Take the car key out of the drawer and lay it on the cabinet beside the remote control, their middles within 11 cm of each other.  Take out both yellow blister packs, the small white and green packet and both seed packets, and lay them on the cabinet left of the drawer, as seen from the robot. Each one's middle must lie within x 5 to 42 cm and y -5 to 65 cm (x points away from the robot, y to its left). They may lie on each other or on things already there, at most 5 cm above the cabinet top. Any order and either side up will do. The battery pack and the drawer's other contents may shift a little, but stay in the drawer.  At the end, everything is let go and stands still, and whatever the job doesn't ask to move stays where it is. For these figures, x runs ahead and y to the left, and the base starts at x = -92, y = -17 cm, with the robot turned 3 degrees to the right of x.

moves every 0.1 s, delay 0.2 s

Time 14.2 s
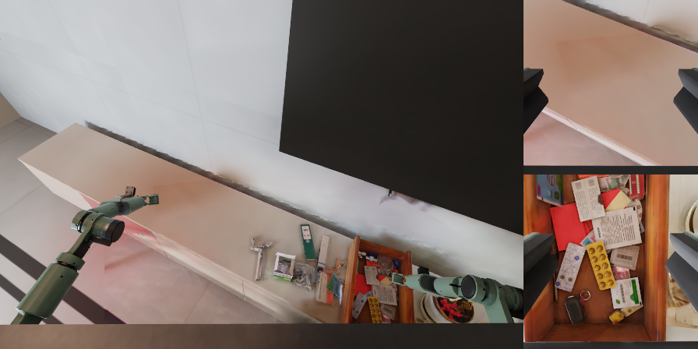C549 R628726324512594532594500466066e607635222 L388697399502569573600497499077e382642259 E500548

hold
hold
R500504499e501500502
R499514498498500501500e500502505
R497526495496501502500e499504510
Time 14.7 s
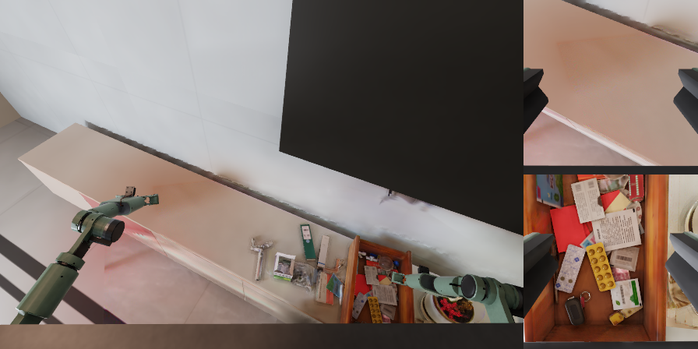C549 R628726325512594532594500466066e608636222 L388697399502569573600497499077e382642259 E500548

R495537493495501502500e498505513
R492546489494501502500e497506516
R488552485493501503500e496506519
R485554481492501503500e495506521
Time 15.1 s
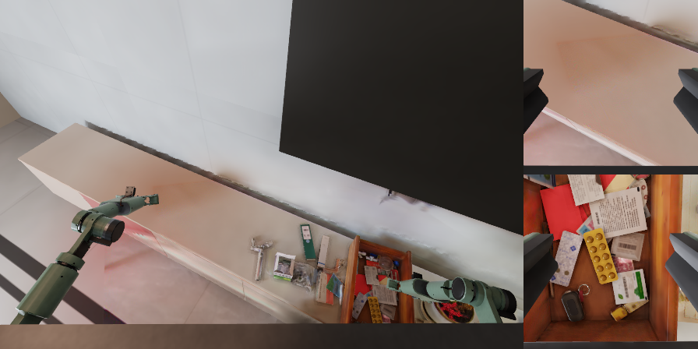C549 R626739321509596525593500465066e608637226 L388697399502569573600497499077e382642259 E500548

R482554478491500503500e494506523
R479552476491499503500e495506523
R477548474492500503500e495505522
R478542474493499503500e495504520
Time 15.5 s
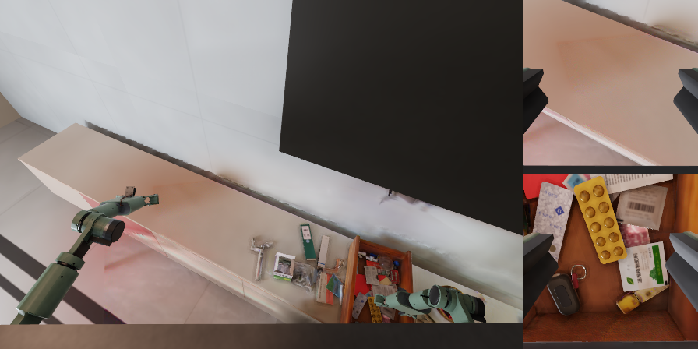C549 R620762312505599513593500464066e606639234 L388697399502569573600497499077e382642259 E500548

R479535475493499503500e495503518
R481527478494499502500e496503516
R486519484496499501500e497502511
R492511490e498501507
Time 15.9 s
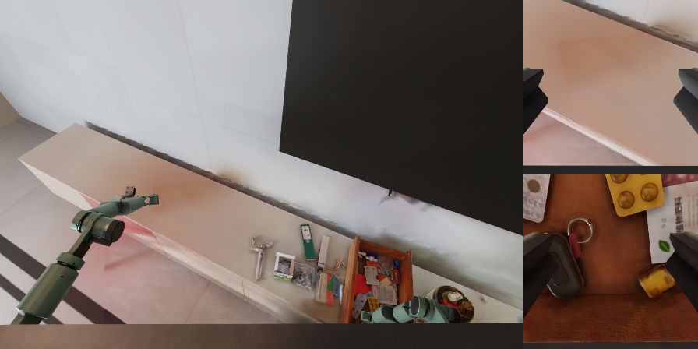C549 R611778300501600502594500465066e604641241 L388697399502569573600497499077e382642259 E500548

R497504497e499500503
hold
hold
hold
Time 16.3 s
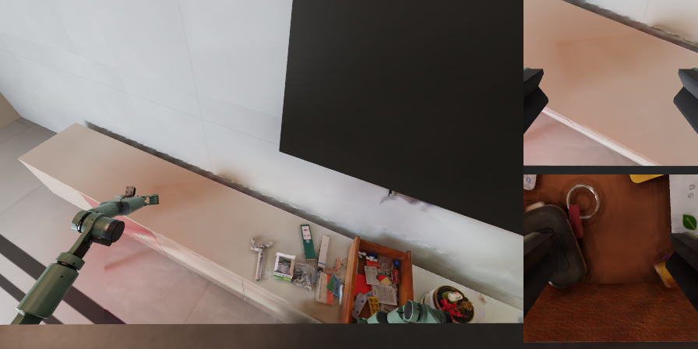C549 R608783297500600499594500466066e603641244 L388697399502569573600497499077e382642259 E500548

hold
R499501500498498501500
R499503499496496501500
R500503500496496501500
R499503501496495501500
R500502501497496501500
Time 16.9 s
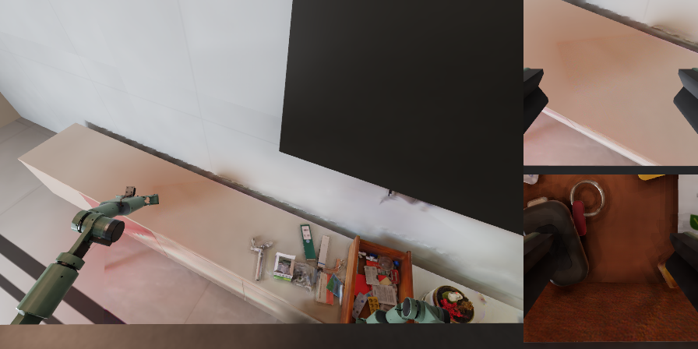C549 R607783297499600497595500468066e603642246 L388697399502569573600497499077e382642259 E500548

R500501501
R500502500
R500502500
R500502500
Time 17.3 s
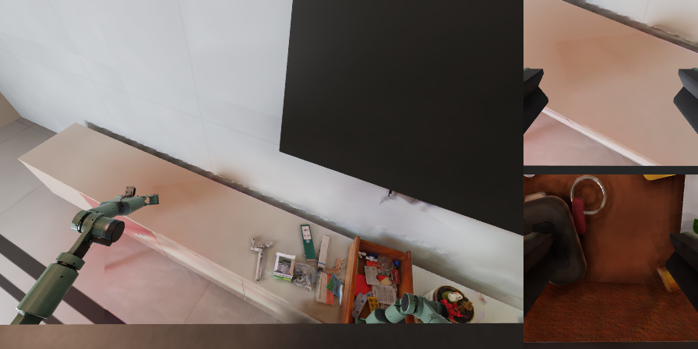C549 R607784296498600492596499473066e605642251 L388697399502569573600497499077e382642259 E500548

R500503500
R500503500
R501502501
R501502500
